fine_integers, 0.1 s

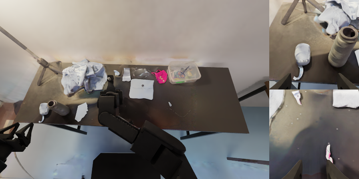R 491 22 50, 59 2 -81, 2 -100 -1, 29. L 308 357 149, 87 1 -50, 1 -100 0, 55. Camera 229 -97 659, 43 2 -90, 1 -100 -2
49088,2191,4959,-29718,-292,-9723,2871,30756,35714,14920,-27144,-124,-15670,5511

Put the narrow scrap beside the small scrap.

49395,1141,4245,-29820,-144,-9855,3014,30754,35690,14900,-27153,-155,-15687,5572
